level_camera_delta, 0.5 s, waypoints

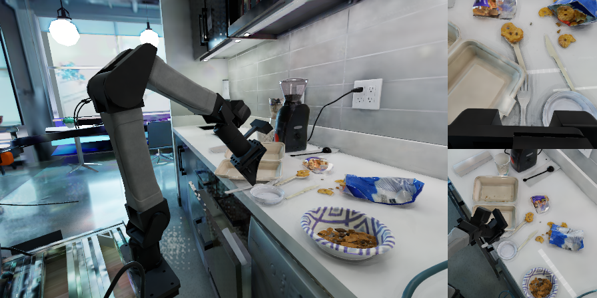R 70 257 638, 60 79 16, 25 1 -97, 22. Camera 283, -1 23 97, 100 4 0

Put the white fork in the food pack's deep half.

R501511502498500502501
